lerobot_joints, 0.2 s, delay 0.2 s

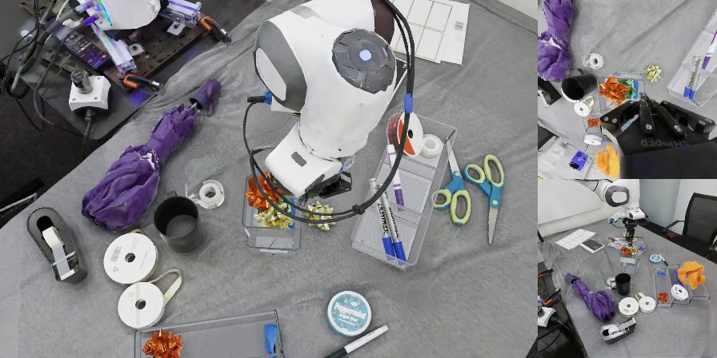R joints 0 38 -15 -89 5 122 36, 663 -157 171, -10 -7 -99, 78 61 -12, 3. Camera 832 -431 847, -31 34 -89, 75 66 0
{"j1.pos": -0.1, "j2.pos": 38.2, "j3.pos": -14.6, "j4.pos": -89.0, "j5.pos": 4.9, "j6.pos": 121.9, "j7.pos": 35.6, "grip.pos": 3}

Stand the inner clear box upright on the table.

{"j1.pos": 0.5, "j2.pos": 38.6, "j3.pos": -15.2, "j4.pos": -87.8, "j5.pos": 4.7, "j6.pos": 121.0, "j7.pos": 36.0, "grip.pos": 0}
